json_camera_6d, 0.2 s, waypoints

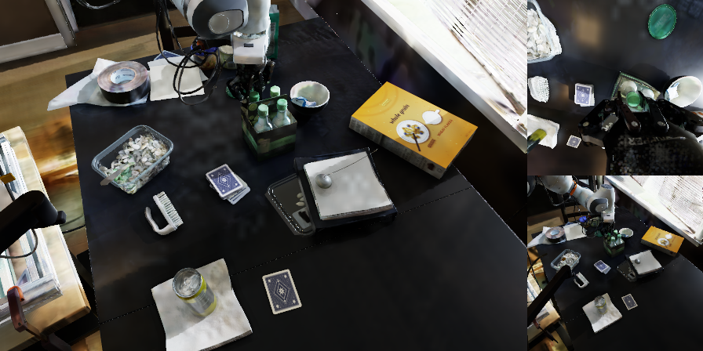R -30 -193 1026, 0 62 79, 71 -56 43, 40. Camera 844, -1 -61 -79
{"arm": {"position": [-0.030, -0.193, 1.026], "rotation": [-0.706, -0.558, 0.436, 0.708, -0.556, 0.435], "gripper": 0.040}}

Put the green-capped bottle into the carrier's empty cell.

{"arm": {"position": [-0.026, -0.196, 1.024], "rotation": [-0.706, -0.556, 0.437, 0.708, -0.560, 0.431], "gripper": 0.040}}
